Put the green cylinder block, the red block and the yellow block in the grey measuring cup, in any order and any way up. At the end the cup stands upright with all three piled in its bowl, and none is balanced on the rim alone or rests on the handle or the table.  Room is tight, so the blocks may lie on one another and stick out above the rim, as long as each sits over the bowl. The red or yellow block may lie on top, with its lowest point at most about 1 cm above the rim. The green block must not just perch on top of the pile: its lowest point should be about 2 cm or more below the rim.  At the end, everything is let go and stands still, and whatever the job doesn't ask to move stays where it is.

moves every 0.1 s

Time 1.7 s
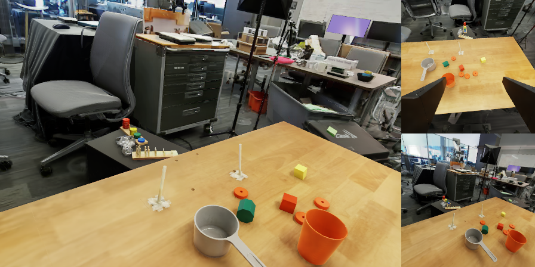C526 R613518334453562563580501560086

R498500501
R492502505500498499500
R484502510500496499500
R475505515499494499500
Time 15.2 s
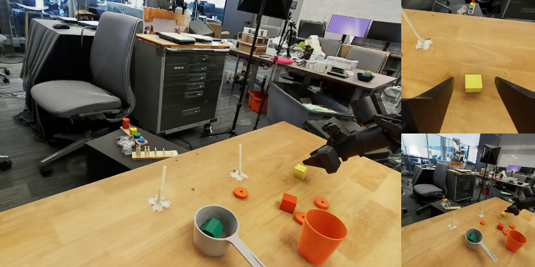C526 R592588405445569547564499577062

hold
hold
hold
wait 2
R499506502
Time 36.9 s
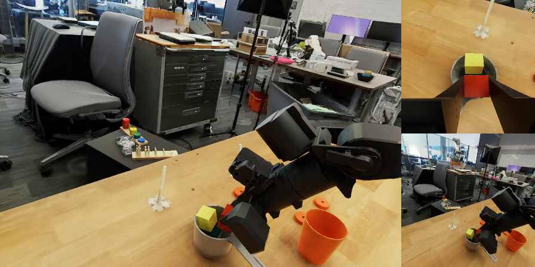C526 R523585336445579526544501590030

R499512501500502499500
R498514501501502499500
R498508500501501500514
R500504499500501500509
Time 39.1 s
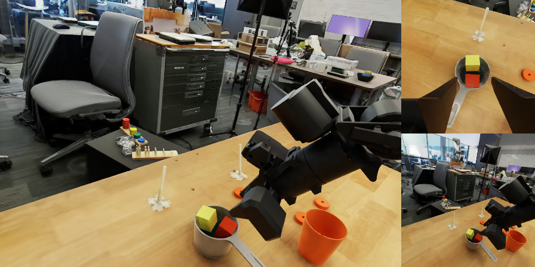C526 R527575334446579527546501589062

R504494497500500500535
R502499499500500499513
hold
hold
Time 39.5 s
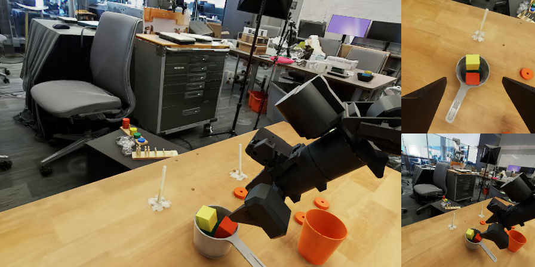C526 R528574334446580527545501589085

hold
hold
hold
hold
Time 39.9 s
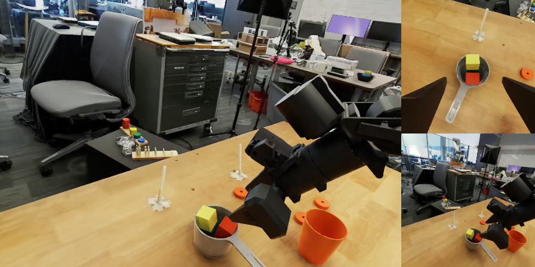C526 R528574334446580527545501589085

hold
hold
hold
hold
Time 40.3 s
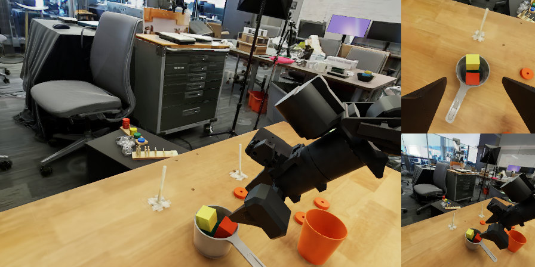C526 R528574334446580527545501589085

hold
hold
hold
hold
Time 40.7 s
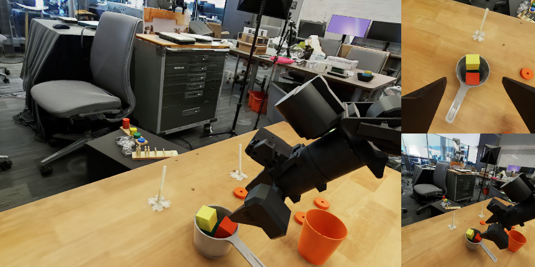C526 R528574334446580527545501589085

done
